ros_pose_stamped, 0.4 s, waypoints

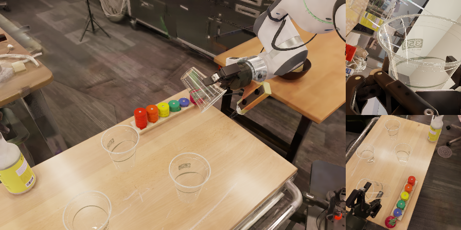R 567 -159 152, 53 85 6, -41 20 89, 76. Camera 378 400 620, 31 -65 -69, -90 -43 0
pose: {position: {x: 0.5674, y: -0.1588, z: 0.1517}, orientation: {x: 0.028, y: 0.686, z: 0.633, w: 0.358}}
gripper: {position: 0.0761}

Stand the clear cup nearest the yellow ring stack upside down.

pose: {position: {x: 0.5612, y: -0.1893, z: 0.1412}, orientation: {x: -0.160, y: 0.615, z: 0.467, w: 0.614}}
gripper: {position: 0.0767}
